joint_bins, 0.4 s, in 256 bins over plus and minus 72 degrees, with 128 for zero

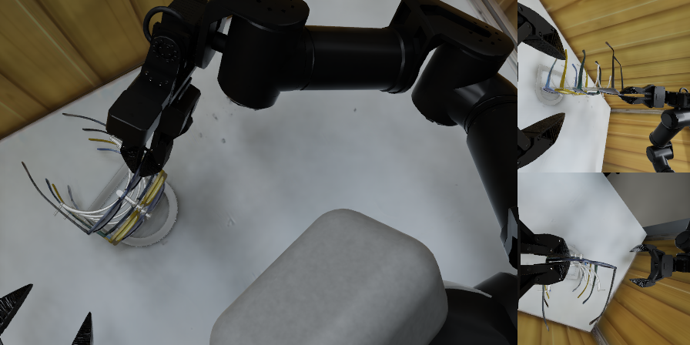R joints -60 -21 58 -105 -1 36 85, 377 95 281, -25 54 -80, 82 57 12, 5. L joints 45 22 36 -120 25 -3 -69, 280 286 222, 57 -78 -25, -81 -58 -6, 91. Camera 159 23 1115, 15 -9 -98, -49 -87 0

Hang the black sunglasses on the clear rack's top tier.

131 128 130 131 129 124 125 0 128 128 128 128 128 128 128 255
